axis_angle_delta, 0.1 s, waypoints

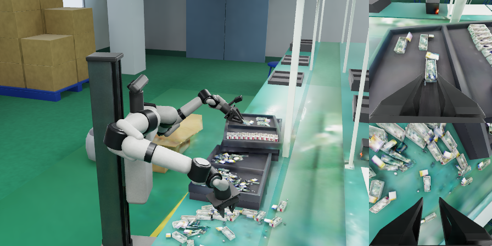R 429 -370 110, 16 28 -95, 80 52 29, 34. L 487 518 134, 81 -11 -58, -14 -99 -1, 27. Base. Camera 433 -1568 875, -12 93 -34, 99 13 0

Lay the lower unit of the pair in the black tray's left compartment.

right position: 0.3 -0.9 -1.7; rotation: -0.72 -0.58 0.38 2.6; gripper: 3.5
left position: -0.2 0.1 -0.4; rotation: -0.42 0.90 0.15 0.3; gripper: 3.9
base: 0.0 0.0 0.0
